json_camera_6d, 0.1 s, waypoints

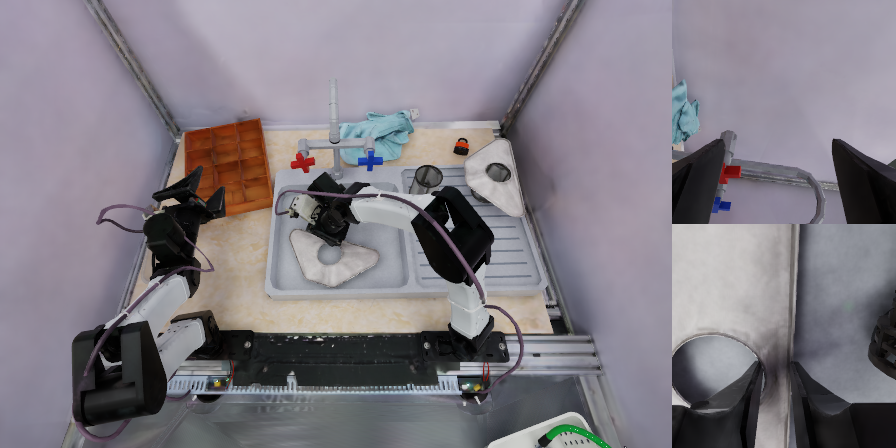R -13 42 916, -36 33 87, 31 -84 45, 23. L -306 -101 783, -2 -87 50, -31 -47 -82, 79. Camera 855, -3 -49 -87
{"right": {"position": [-0.013, 0.042, 0.916], "rotation": [-0.882, -0.427, -0.197, 0.308, -0.840, 0.447], "gripper": 0.023}, "left": {"position": [-0.306, -0.101, 0.783], "rotation": [-0.950, 0.170, 0.262, -0.312, -0.472, -0.824], "gripper": 0.079}}

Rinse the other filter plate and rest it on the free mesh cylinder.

{"right": {"position": [0.003, -0.034, 0.821], "rotation": [-0.723, -0.622, -0.299, 0.569, -0.783, 0.251], "gripper": 0.000}, "left": {"position": [-0.306, -0.101, 0.783], "rotation": [-0.949, 0.169, 0.268, -0.316, -0.472, -0.823], "gripper": 0.080}}
